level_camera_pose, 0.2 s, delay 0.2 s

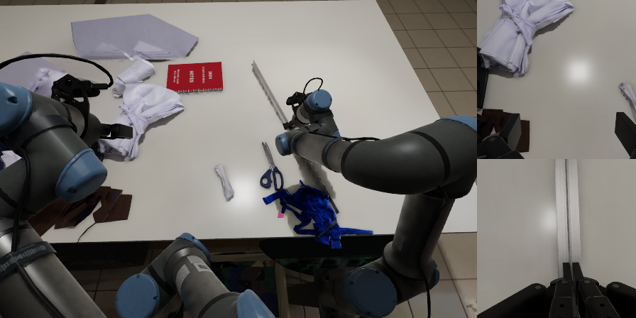R 242 910 676, -10 94 32, 94 -1 34, 4. L -333 534 372, 0 88 47, 100 -1 2, 88. Camera 949, 0 87 49, 100 0 0
R561727419490594532594499534004 L417634343500588547600499502088

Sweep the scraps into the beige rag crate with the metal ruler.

R559728417492594532595498530000
